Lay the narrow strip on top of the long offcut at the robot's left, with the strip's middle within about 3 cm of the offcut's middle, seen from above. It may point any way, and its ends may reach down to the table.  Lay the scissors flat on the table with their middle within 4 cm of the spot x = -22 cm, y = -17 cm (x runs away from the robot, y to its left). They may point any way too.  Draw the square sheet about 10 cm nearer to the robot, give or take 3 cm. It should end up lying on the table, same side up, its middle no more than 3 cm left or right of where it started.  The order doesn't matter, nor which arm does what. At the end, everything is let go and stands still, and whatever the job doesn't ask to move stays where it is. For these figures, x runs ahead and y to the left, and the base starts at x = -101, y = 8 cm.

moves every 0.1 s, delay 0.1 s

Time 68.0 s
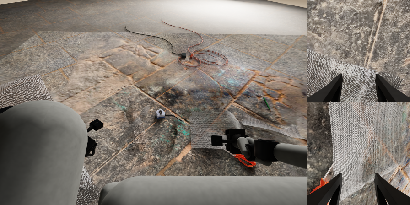C546 R592659346500581559501441581044e619560265 L434661327505600507585500447045e415562262

R504505495
R502506494
R502506494
R502505494
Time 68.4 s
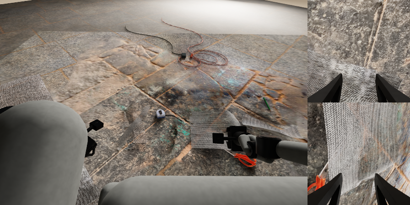C546 R592659346500581558501442581044e620558265 L434661327505600507585500447045e415562262

R501505495
R500504497
R500502499
hold
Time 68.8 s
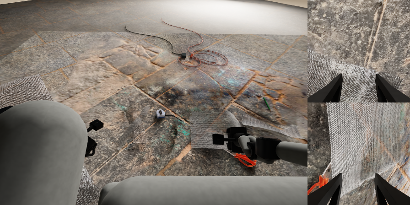C546 R592660345500582557502443582044e620558264 L434661327505600507585500447045e415562262

hold
hold
hold
hold
